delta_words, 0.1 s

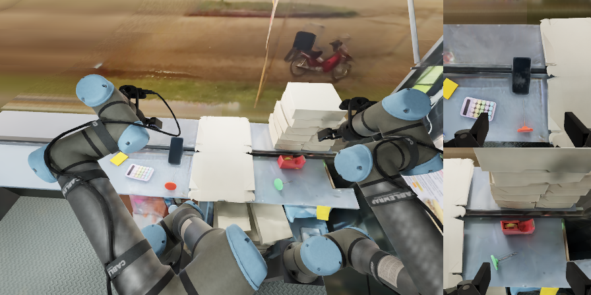R 434 528 463, 4 89 45, 100 -2 -5, 88. L -296 511 507, 1 87 49, 100 1 -4, 88. Camera 948, 0 78 62, 100 0 0

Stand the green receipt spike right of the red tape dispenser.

R left 2 down 8 away 2 tipnear 1 cw 1 tipleft 1
